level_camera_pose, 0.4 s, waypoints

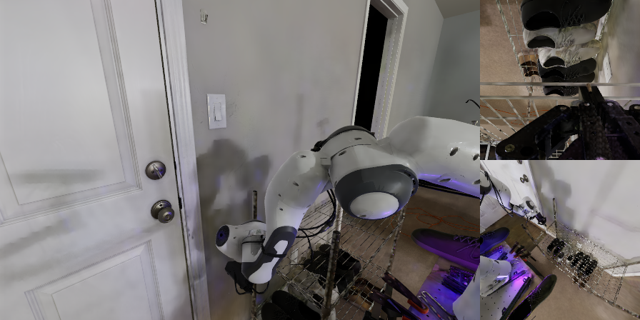R 106 665 669, 52 76 38, -61 2 79, 5. Camera 533, -1 27 96, 100 3 0
R527666417552576538439502579005

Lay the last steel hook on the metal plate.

R540636419532590528417512555000
